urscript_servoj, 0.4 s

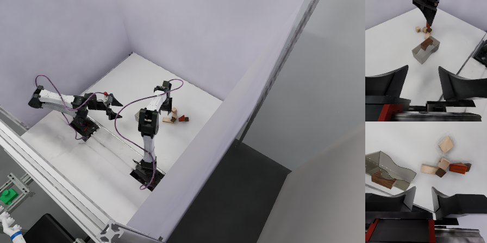R joints 24 113 97 -62 -6 -10, 355 -137 119, 14 18 -97, 58 -81 -6, 46. L joints -55 36 14 6 -7 -2, 180 89 156, 65 -71 -26, -73 -68 1, 90. Camera -210 -711 1301, 42 31 -85, 59 -81 0
servoj([0.4146, 1.9783, 1.6894, -1.0791, -0.1037, -0.1780]) # right
rq_move(124) # right
servoj([-0.9576, 0.6295, 0.2506, 0.1113, -0.1226, -0.0422]) # left
rq_move(3) # left

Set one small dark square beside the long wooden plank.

servoj([0.3030, 2.1382, 1.7543, -1.0222, 0.0288, 0.2219]) # right
rq_move(125) # right
rq_move(0) # left
